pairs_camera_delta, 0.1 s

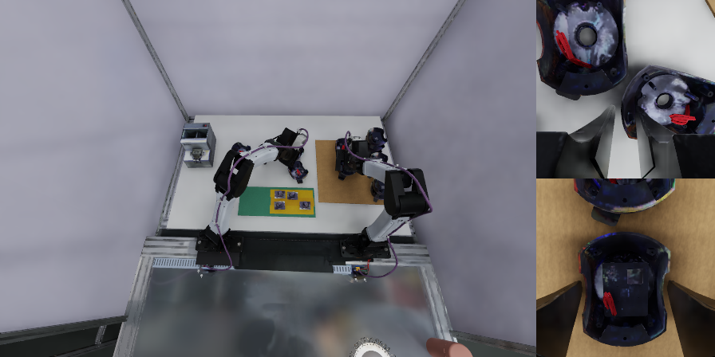R 389 -60 1073, 7 -18 98, 100 2 -7, 87. L 114 -77 1082, 47 6 88, 72 55 -42, 20. Camera 966, -3 -47 -88

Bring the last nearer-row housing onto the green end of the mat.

R: grip=+1 | L: position x=+0 y=+0 z=+0 grip=-3
